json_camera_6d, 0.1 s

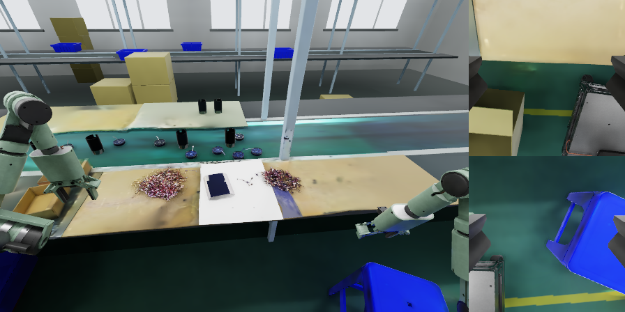R 455 262 669, 0 62 78, 100 -2 1, 75. L -510 144 675, -1 82 58, 99 -8 13, 75. Base. Camera 648, 0 -81 -58
{"right": {"position": [0.455, 0.262, 0.669], "rotation": [-0.024, -0.783, 0.621, 1.000, -0.021, 0.012], "gripper": 0.075}, "left": {"position": [-0.510, 0.144, 0.675], "rotation": [-0.157, -0.573, 0.804, 0.988, -0.085, 0.132], "gripper": 0.075}, "base": [0.000, 0.000, 0.000]}

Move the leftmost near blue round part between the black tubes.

{"right": {"position": [0.455, 0.262, 0.669], "rotation": [-0.023, -0.784, 0.621, 1.000, -0.020, 0.012], "gripper": 0.075}, "left": {"position": [-0.510, 0.145, 0.675], "rotation": [-0.158, -0.574, 0.804, 0.988, -0.087, 0.132], "gripper": 0.075}, "base": [0.009, 0.004, -0.016]}
